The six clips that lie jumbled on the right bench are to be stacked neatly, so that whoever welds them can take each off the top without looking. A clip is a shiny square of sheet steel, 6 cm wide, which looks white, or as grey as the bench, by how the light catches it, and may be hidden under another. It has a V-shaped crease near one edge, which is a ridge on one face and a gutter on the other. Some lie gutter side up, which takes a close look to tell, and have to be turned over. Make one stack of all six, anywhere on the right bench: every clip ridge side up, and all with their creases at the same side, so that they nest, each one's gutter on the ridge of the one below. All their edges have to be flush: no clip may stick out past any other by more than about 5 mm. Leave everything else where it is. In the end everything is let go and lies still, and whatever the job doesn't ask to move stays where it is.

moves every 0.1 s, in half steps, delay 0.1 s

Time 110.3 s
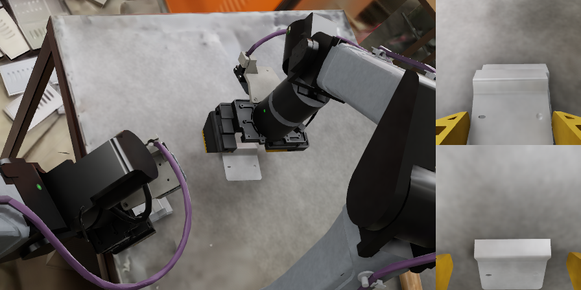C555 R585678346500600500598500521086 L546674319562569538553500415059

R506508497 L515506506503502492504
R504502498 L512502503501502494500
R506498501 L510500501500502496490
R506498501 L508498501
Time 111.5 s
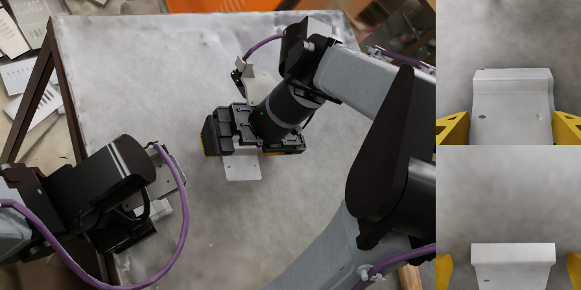C555 R585680346501600498598500521086 L548676319563567539552500415059

L504496500500500498504
L504496500
L502496500500500498490
L502496500
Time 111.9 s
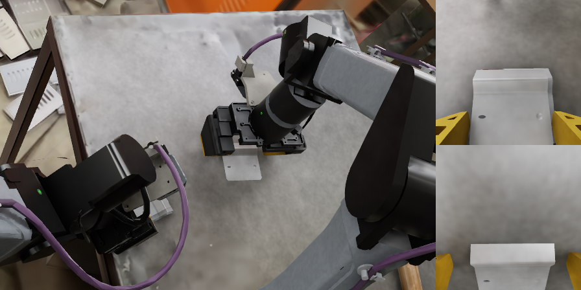C555 R585680346501600498598500521086 L548676319563567539552500415059

L502496500
L502496500500500500504
L502496502
R500498498498500500466 L502496502500500500533
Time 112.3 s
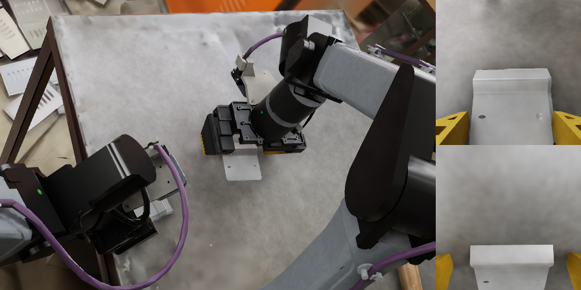C555 R585680346501600498598500521086 L548676319564567539552500415059

R500498498498500500466 L502496502500500500533
R498500498498500500482 L502496502500500500520
R499502494498500500493
R499502494498500500493
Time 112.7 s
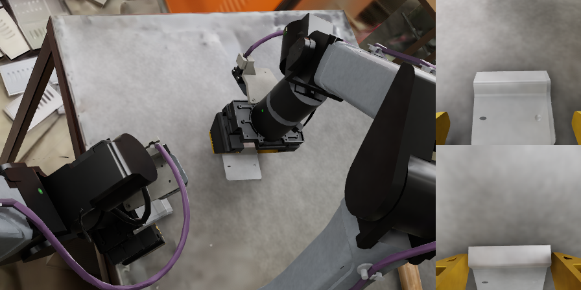C555 R585680346501600498598500521060 L549675319564566539552500415091

R498502496498500500493
R498486496 L496488500
R498470496 L496474500
R494436497500504500490 L490444495
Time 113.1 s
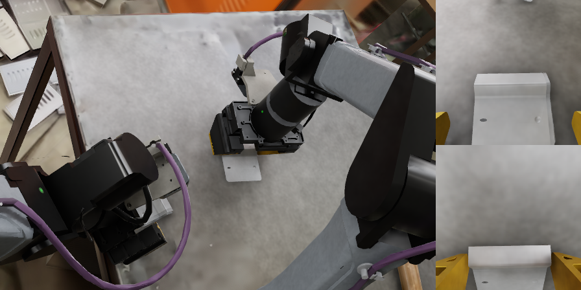C555 R585679345501600496598500520060 L549675319564567539552500415091

R490404499504510500490 L485414488
R454408477510548497490 L452410461500500502500
R419424453515584496490 L423402435500502500500
R381454427514614498490 L389422408500502500500
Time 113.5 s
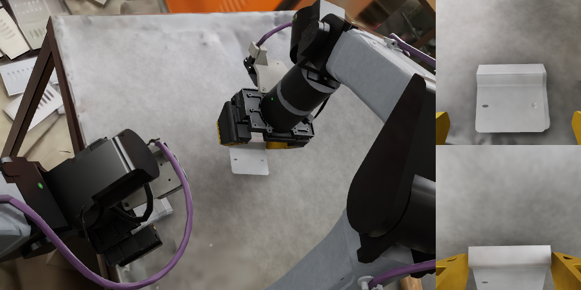C555 R581668344502600500600498504060 L543669316562569537552500415091

R369480409512636503504 L377450394498502504500
R379488414511648507500 L381470393498502504500
R387488425517654508500 L390472402500502500500
R412502444517632508490 L408466422502500498500
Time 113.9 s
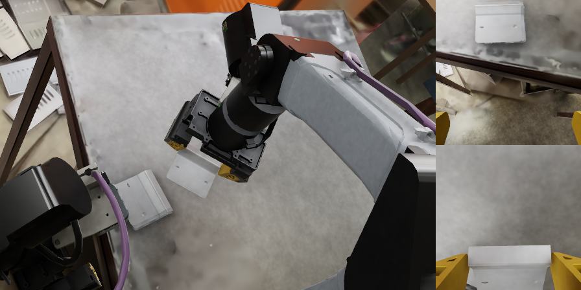C555 R560666331501600501586500450059 L522667298558575532550499413091

R432518458517610508490 L424464437505500494500
R464530482515578506504 L448466458505498494500
R485530506516548504500 L457478467
R494516519516526504490 L474482481
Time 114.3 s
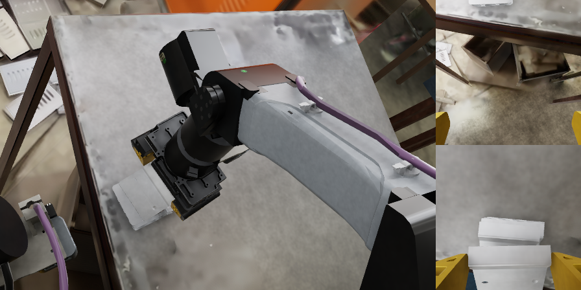C555 R552670324501600502560501420060 L514664290558575531549499413091

R494508517514512502490 L479486488
R495506513512504501490 L485484494504496496500
R497506508508502501490 L487484495
R497506506508500501490 L487484495504498496500
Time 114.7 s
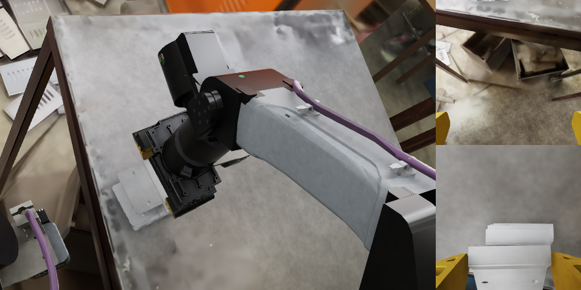C555 R552671325500600506553505415060 L513664289558575531549498413091

R498506504506498501504 L487482495504498496500
R498502504506498501500 L490482499504498496500
R495498506506498501490 L496488502
R497496506 L498498502
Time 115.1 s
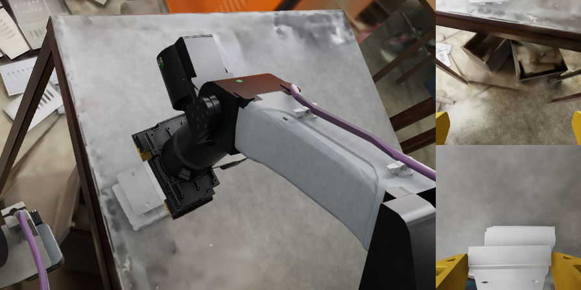C555 R552672325500600507553506415060 L511662288560574532549498413091

R498496502 L496504502
R500496500
R500496500
R500496500
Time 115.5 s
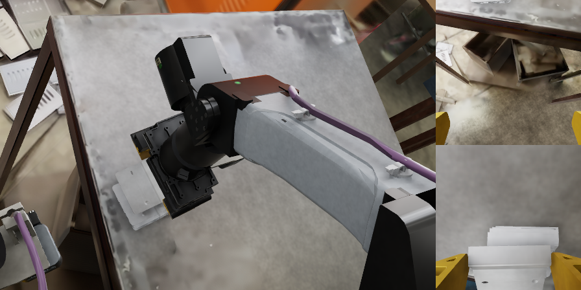C555 R552672326500600508553507416060 L511662288559574532549499413091

hold
R500498500500500500504
hold
R500500500500500500490
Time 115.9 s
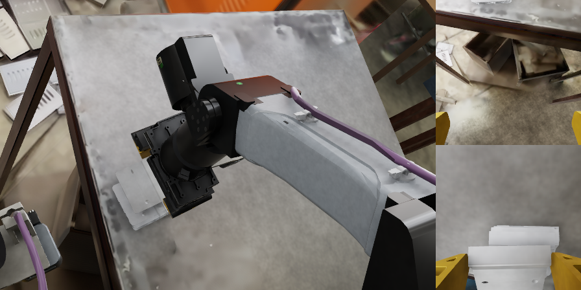C555 R552671326500600509553508416060 L511662288559574533549499413091

R503510492496500498490
R508520485492500495490
R508526483491500493504
R508528485489500493500
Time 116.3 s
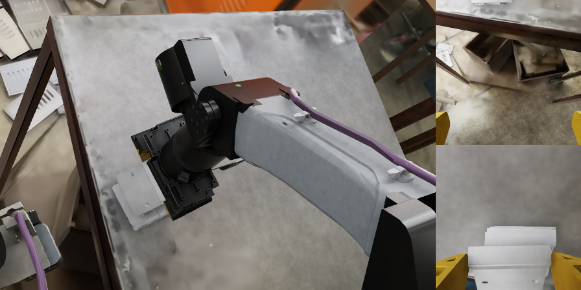C555 R552673324501600507554506416060 L511662288559574533549499413091

R505528489489500493490
R505530489487500493490
R505522490490500495490
R504514496492500497490
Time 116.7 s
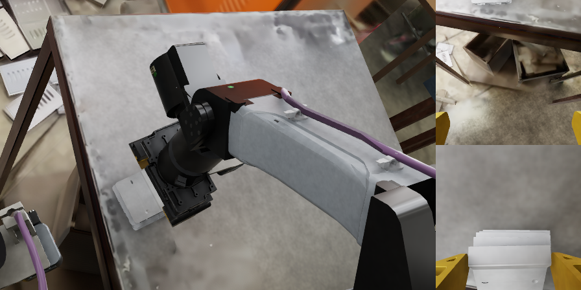C555 R553675323503600504554502416060 L511662288559574533549499413091

R502510498494502497523
R502508498494502497523
R502516498494502497516
R502526498
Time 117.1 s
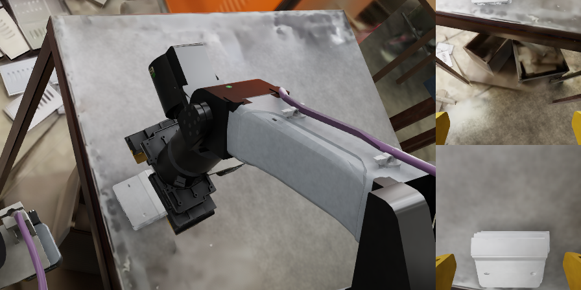C555 R553675323503600504554502416081 L511662288559574533549499413091

R502532498
R504536496
R505530494
R502522496
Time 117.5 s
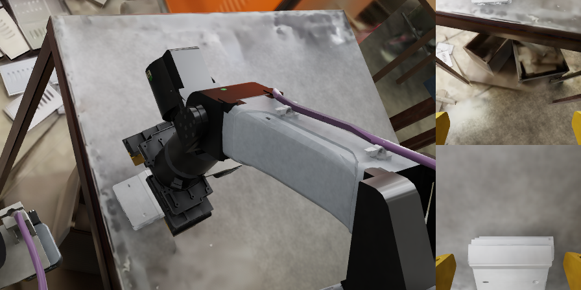C555 R553678324503600504554501416081 L511662288559574533549499413091

R502516496
R504516496
R505516494494500497475
R505516492494500497475
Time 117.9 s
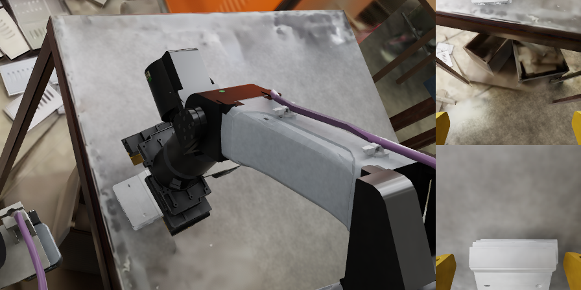C555 R553678324503600504554502416070 L511662288559574533549499413091

R505512494496500498486
R503508494
R503508494
R503510494
